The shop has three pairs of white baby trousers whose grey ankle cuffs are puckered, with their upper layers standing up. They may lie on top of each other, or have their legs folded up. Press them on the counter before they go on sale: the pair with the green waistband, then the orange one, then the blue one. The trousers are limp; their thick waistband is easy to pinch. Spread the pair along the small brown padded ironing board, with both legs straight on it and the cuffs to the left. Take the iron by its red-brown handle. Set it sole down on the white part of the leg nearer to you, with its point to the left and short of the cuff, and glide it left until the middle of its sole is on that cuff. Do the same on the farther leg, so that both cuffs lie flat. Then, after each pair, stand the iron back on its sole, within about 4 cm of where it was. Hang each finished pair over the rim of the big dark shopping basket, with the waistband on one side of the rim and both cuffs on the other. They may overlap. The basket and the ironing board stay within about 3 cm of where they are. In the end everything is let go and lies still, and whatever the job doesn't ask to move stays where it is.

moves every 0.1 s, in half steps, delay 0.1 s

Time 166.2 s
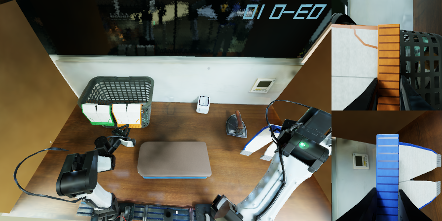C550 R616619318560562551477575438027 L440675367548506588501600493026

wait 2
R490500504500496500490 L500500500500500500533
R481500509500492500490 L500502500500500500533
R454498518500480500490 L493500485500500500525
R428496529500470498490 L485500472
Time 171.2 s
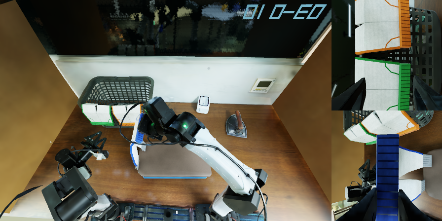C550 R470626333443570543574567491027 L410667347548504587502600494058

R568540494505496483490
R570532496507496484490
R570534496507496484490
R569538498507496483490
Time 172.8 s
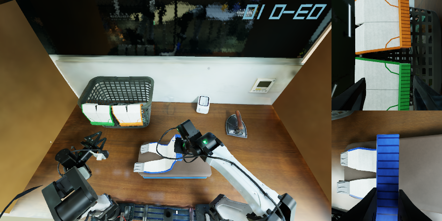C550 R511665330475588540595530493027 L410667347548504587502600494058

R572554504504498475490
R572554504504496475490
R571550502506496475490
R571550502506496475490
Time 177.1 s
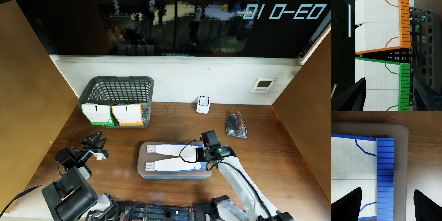C550 R547685329505592540600497493069 L410667347548504587502600494058

R549468559506502501500
R555484561504502501500
R554486566507500503500
R554484566507498503500
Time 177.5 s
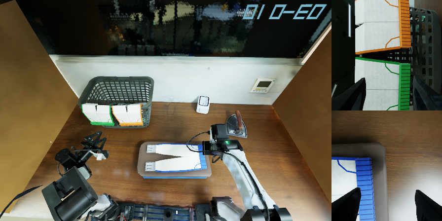C550 R556683336508591540599497487069 L410667347548504587502600494058

R554484568507498503500
R555484570507498503500
R557484569507498503500
R557484569509498503500
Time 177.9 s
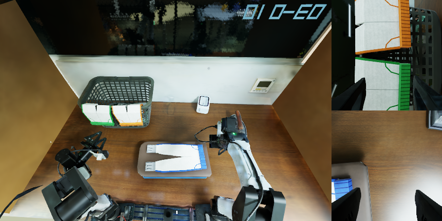C550 R569682346510591541599497483069 L410667347548504587502600494058

R559484569508500501500
R559486569508500501500
R561486571508500501500
R563488570507502503500
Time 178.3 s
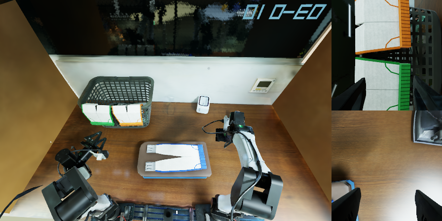C550 R579682355512590542598497480069 L410667347548504587502600494058

R563488570507502503500
R563488572509502503500
R563488570509502503500
R563490570509502503500
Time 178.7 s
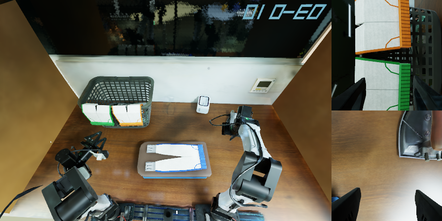C550 R589682363513589543597497477069 L410667347548504587502600494058

R563490570508502501500
R565492568506502501500
R565494568507504503500
R562500562505502503500
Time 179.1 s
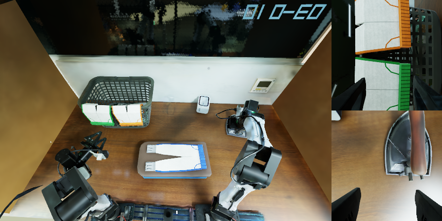C550 R600681373515588545596497473069 L410667347548504587502600494058

R555504558
R542504545
R535504541
R529504538
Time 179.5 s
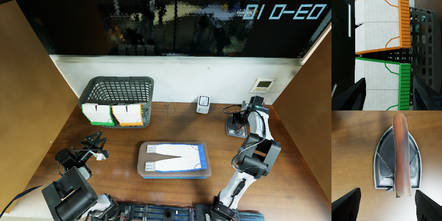C550 R609682380516588545596497472069 L410667347548504587502600494058

R527504536
R521506529
R519506525
R516504524
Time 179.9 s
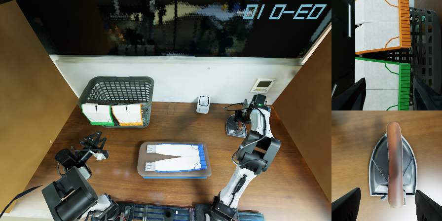C550 R613682383516588545596497472069 L410667347548504587502600494058

R514504524
R514506522
R516506522
R513508518
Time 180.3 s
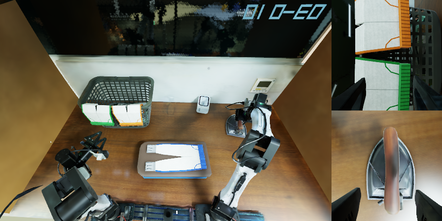C550 R616682385516588546596497472069 L410667347548504587502600494058

R509506517
R504506513
R502504514
R502506512
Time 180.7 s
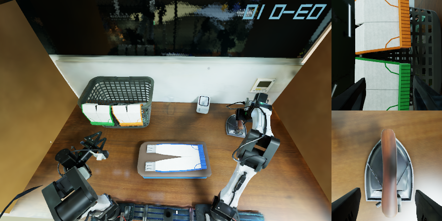C550 R617682386516588546596497472069 L410667347548504587502600494058

R502504512
R501506508
R501502506
hold
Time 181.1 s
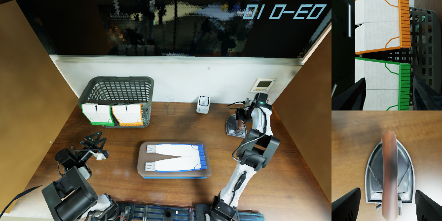C550 R617683387514588546596499473069 L410667347548504587502600494058

hold
hold
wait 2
R504524510
R508548521
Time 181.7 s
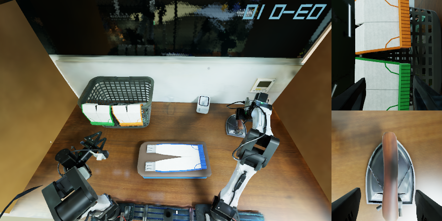C550 R617683387514587547596499473069 L410667347548504587502600494058

R509562527
R506564523
R503550520
R498530513
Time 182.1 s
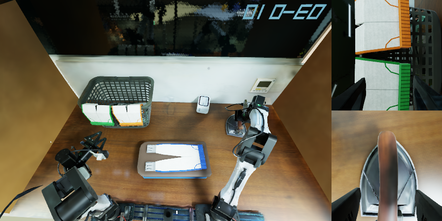C550 R619693391513588546596500473069 L410667347548504587502600494058

R498522513502498500500
R498518514
R496524513
R496528511
